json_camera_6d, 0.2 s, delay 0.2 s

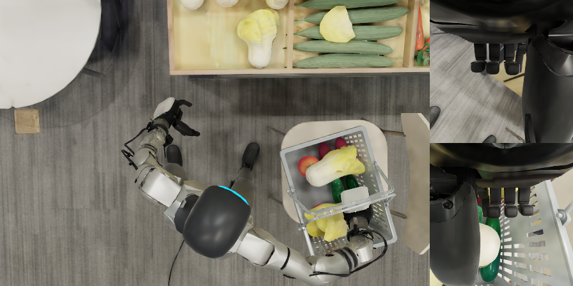R 445 220 1427, -3 24 97, -13 -96 24, 99, tips -60 47 186, -63 163 191, -53 90 120, -71 98 115, -89 105 108. L -83 -88 1577, 80 3 60, 25 89 -38, 107, tips -27 -42 191, -29 -165 198, -30 -90 129, -51 -94 125, -70 -101 123. Camera 1731, -2 7 -100
{"right": {"position": [0.445, 0.220, 1.427], "rotation": [-0.991, 0.117, -0.064, -0.129, -0.963, 0.237], "gripper": 0.099, "thumb": [-0.060, 0.047, 0.186], "index": [-0.063, 0.163, 0.191], "middle": [-0.053, 0.090, 0.120], "ring": [-0.071, 0.098, 0.115], "little": [-0.089, 0.105, 0.108]}, "left": {"position": [-0.083, -0.088, 1.577], "rotation": [0.547, -0.454, -0.704, 0.251, 0.891, -0.379], "gripper": 0.107, "thumb": [-0.027, -0.042, 0.191], "index": [-0.029, -0.165, 0.198], "middle": [-0.030, -0.090, 0.129], "ring": [-0.051, -0.094, 0.125], "little": [-0.070, -0.101, 0.123]}}

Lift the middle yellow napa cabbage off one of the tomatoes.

{"right": {"position": [0.441, 0.226, 1.437], "rotation": [-0.984, 0.156, -0.085, -0.174, -0.941, 0.290], "gripper": 0.095, "thumb": [-0.060, 0.047, 0.186], "index": [-0.063, 0.164, 0.191], "middle": [-0.053, 0.090, 0.120], "ring": [-0.071, 0.098, 0.115], "little": [-0.089, 0.105, 0.108]}, "left": {"position": [-0.083, -0.089, 1.577], "rotation": [0.546, -0.454, -0.704, 0.252, 0.891, -0.379], "gripper": 0.107, "thumb": [-0.027, -0.042, 0.191], "index": [-0.029, -0.165, 0.198], "middle": [-0.030, -0.090, 0.129], "ring": [-0.051, -0.094, 0.125], "little": [-0.070, -0.101, 0.123]}}
